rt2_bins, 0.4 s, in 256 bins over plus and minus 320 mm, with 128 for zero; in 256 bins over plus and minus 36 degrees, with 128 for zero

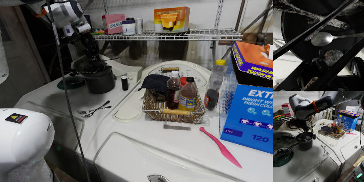R 585 260 193, 7 -25 -97, 97 26 0, 36. Camera -17 -358 452, 74 44 -51, 47 -88 -7

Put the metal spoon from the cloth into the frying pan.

0 126 146 123 122 127 124 255
